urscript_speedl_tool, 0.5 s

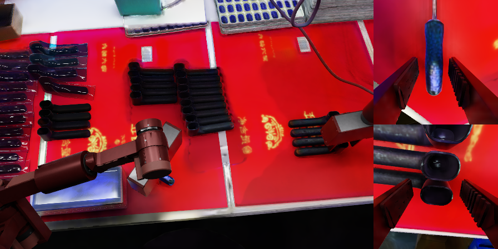R 415 903 359, 0 100 0, 98 0 20, 56. L -71 923 280, 0 100 0, 51 0 86, 34. Camera 949, 0 91 42, 100 0 0

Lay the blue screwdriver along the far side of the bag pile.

speedl(in_tool([0.000, 0.000, -0.045, 0.01, 0.00, 0.00]), a=5) # right
rq_move(100) # right
speedl(in_tool([0.000, -0.001, 0.009, 0.01, 0.01, 0.00]), a=5) # left
rq_move(233) # left
